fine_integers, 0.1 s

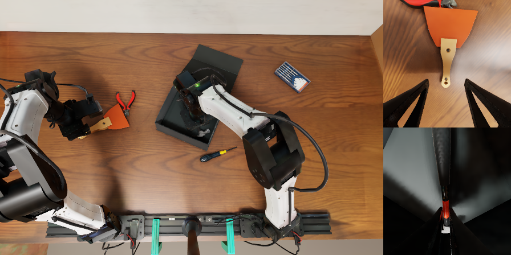R 344 -19 29, 0 2 -100, 42 -91 -1, 9. L 322 363 69, 6 -12 -99, -87 -49 1, 62. Camera 64 27 790, 33 -4 -94, -2 -100 3
34380,-1900,2914,-30521,-6796,-72,923,32228,36345,6934,26443,-15500,1688,6238

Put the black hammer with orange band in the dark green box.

33499,-1970,1531,-30673,-7110,268,2986,32240,36154,6532,26246,-15665,1626,6141
